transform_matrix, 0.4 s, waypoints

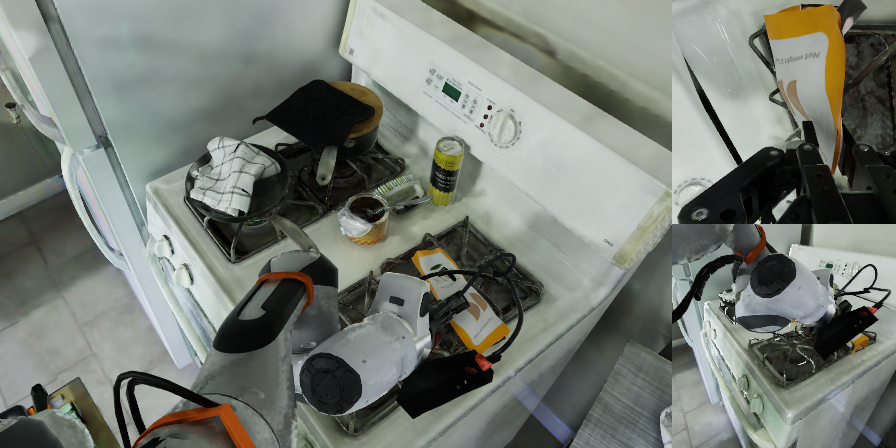R 639 -132 122, 83 12 -55, -55 38 -75, 15. Camera 207 -362 863, 42 49 -77, 76 -65 0
matrix: -0.120 -0.549 0.827 0.639 -0.918 0.377 0.118 -0.132 -0.377 -0.745 -0.550 0.122; gripper: 0.015

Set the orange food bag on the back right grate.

matrix: -0.128 -0.513 0.849 0.647 -0.919 0.384 0.093 -0.139 -0.374 -0.768 -0.520 0.139; gripper: 0.000
